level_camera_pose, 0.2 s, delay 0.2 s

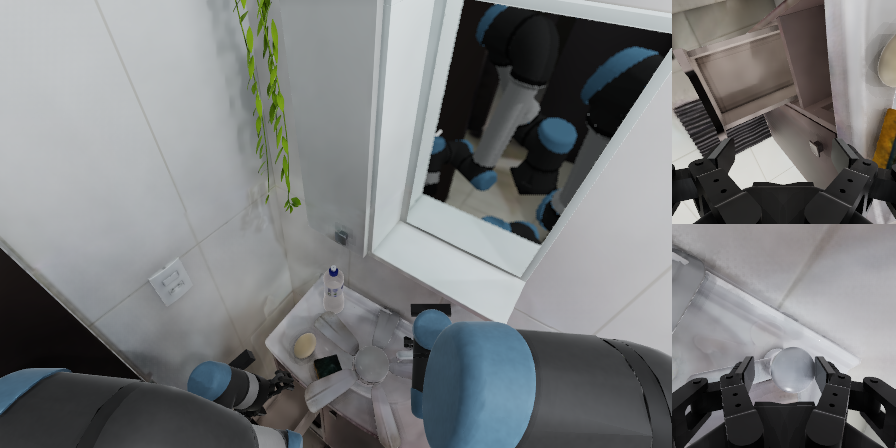R 252 881 404, 23 93 30, 97 -21 -12, 54. L -152 958 301, 34 92 18, 76 -38 53, 85. Camera 958, 0 72 70, 100 0 0
R563720351523593530597479488054 L462740325534592518576462553085

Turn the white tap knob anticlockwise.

R563722350522593530586467539054 L477727337529596492587477543085
